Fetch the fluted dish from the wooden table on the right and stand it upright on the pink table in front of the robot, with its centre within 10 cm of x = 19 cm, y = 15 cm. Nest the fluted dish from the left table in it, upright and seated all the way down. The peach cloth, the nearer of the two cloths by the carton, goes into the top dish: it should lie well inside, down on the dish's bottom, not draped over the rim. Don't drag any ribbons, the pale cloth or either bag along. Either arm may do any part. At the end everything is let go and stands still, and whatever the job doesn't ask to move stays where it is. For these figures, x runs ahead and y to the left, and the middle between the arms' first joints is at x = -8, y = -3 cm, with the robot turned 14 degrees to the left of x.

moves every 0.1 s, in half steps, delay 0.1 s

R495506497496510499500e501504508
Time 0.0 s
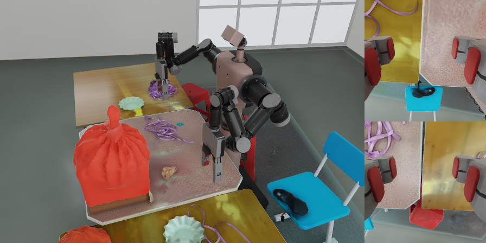C534 R465776745501600501467499594105e480723774 L536773545500600501463499593105e566719533

R480518490485538497500e509516525
R452530495477574494500e519528547
R415538516473600497500e526532564
R382542557476612502500e536534573
R365538603481612508500e540528570
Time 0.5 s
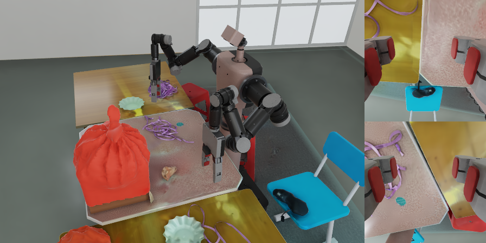C534 R450784747497598483530517594105e484728784 L536773545500600501463500593106e566719533

R371528634488600512500e538518564
R401518636496576513500e532510549
R444508592500544508500e520504529
R484502532498516502500e506502509
R498496500
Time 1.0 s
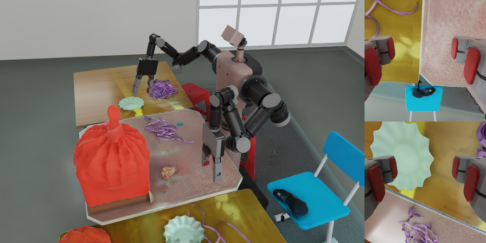C534 R424790776476596486582528550105e492732797 L536773545500600501463499593106e566719533

R499496494
R499498496
R499498494
R499496494
hold
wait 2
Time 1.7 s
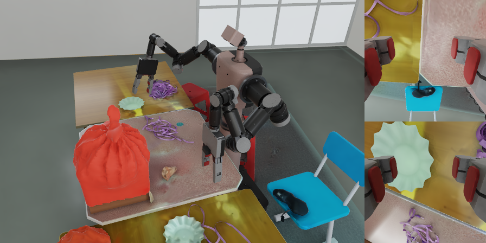C534 R424789776475596486582528550105e492733797 L536773545500600501463499593106e566719533

R495508497500498500500e501506494
R487526494498492502500e500518480
R480548492498488502500e502532465
R486564488500486498500e500534455
R494564489500486498500e502530457
R500544492500492498500e503522471
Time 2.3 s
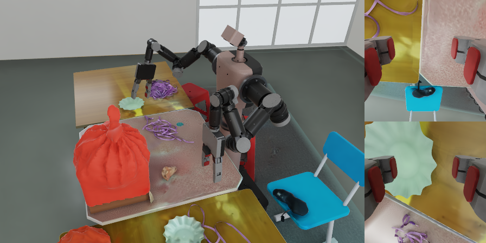C534 R421800775476596483576529558105e492738791 L536773545500600501463499593106e566719533

R503518493e502508489
hold
hold
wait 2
R498506500500500500493
R496512501500500500493
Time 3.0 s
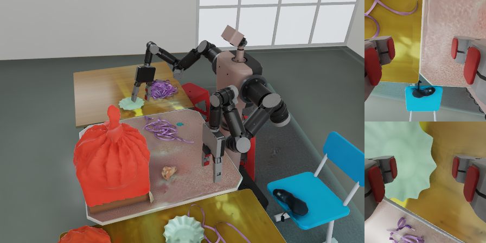C534 R421804774477596482575529560100e493741787 L536773545500600501463499593106e566719533

R500510500500500500487
R502506500500500500487
R500506500500500500487
R500508500500500500487
R500510500500500500487
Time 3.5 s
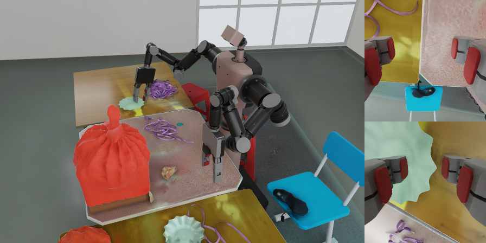C534 R421807774477596483575529559064e493742787 L536773545500600501463499593106e566719533

R500510500500500500487
R500506500500500500487
R500504500500500500487
R500502500500500500487
R500500500500500500489
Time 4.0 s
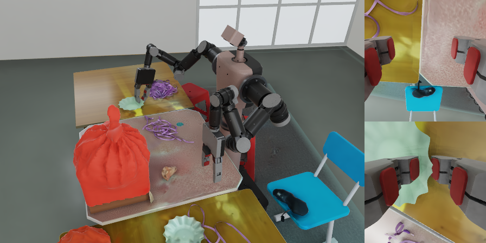C534 R420808774477596482575529559018e495743788 L536773545500600501463499593106e566719533

R502500500492498512500
R500500500482498524500
R502504502478500524500
R502504502478502524500
R504502501478502526500
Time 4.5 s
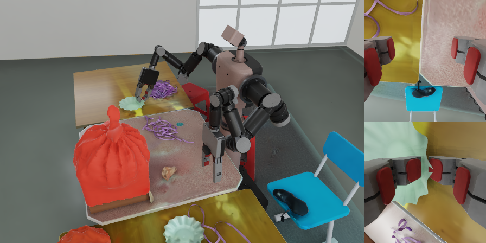C534 R420808774462588470568548555008e505752789 L536773545500600501463499593106e566719533

R504502501478500524500
R505502503478502524500
R502500502478502526500
R504494501487502517500
R504488501493500507500
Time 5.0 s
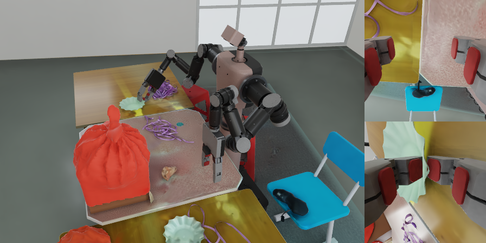C534 R420808774443569455554573543008e521762787 L536773545500600501463499593106e566719533

R500478500493500507500
R500474502495500505500
R500486502
R498484500497500505500
R500476500495500507500
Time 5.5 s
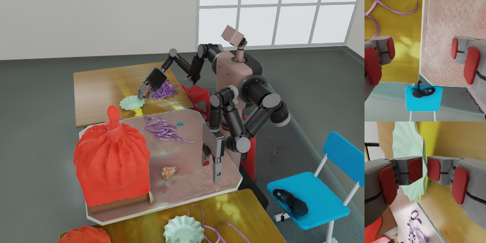C534 R421803773440563451550577539008e523763787 L536773545500600501463499593106e566719533

R500486502
R500484502497500505500
R500474500495500507500
R500474500
R500474500
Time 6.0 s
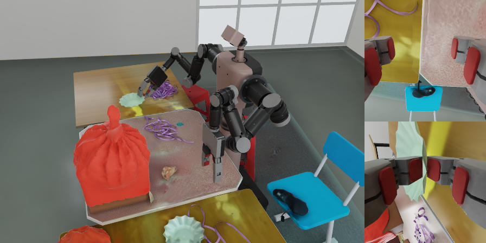C534 R421797773437558449546581536008e523763787 L536773545500600501463499593106e566719533

R498484500
R498484500
R500476500
R498484502
R498496500
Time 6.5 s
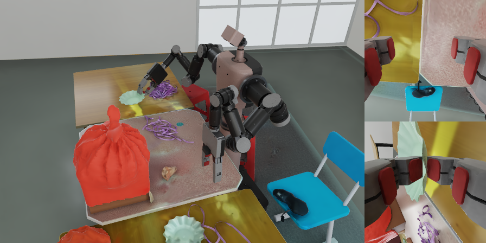C534 R421792773436558449546581536008e522762788 L536773545500600501463499593106e566719533

R500498500
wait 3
R499500494e500500500
R495498483498496500500e496500499
R487494466498492500500e490496500
R484490448500488502500e489496498
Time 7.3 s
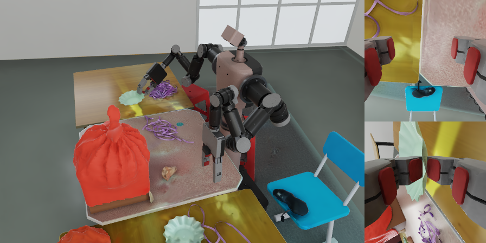C534 R420791771437558448545582536008e521762788 L536773545500600501463499593106e566719533

R483488430498484502500e487496496
R480484414499482504500e483496495
R483482397499480504500e480496493
R490482382498476502500e478492494
R494480371497472505500e473490495
